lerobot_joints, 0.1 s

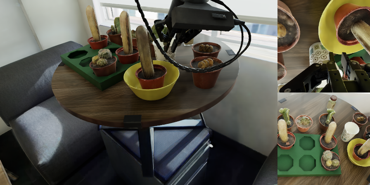R joints -34 37 8 -72 20 101 -84, 661 -237 135, 6 42 -90, -79 58 21, 19. Camera 229 -578 379, 52 62 -59, 71 -70 -11
{"j1.pos": -33.6, "j2.pos": 37.1, "j3.pos": 7.9, "j4.pos": -72.3, "j5.pos": 19.9, "j6.pos": 100.7, "j7.pos": -84.1, "grip.pos": 22}

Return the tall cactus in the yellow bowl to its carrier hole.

{"j1.pos": -35.7, "j2.pos": 37.6, "j3.pos": 8.3, "j4.pos": -73.2, "j5.pos": 21.5, "j6.pos": 100.0, "j7.pos": -87.9, "grip.pos": 23}
